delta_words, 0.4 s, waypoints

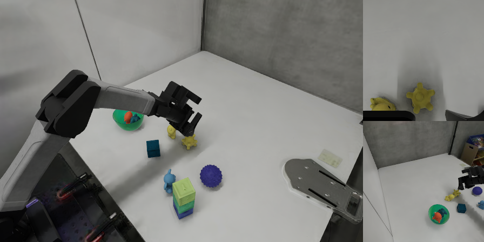R 17 591 576, 52 72 46, 65 1 -76, 74. Camera 721, 0 69 73, 100 0 0

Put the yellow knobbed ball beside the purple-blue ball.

R down 8 away 11 ccw 1
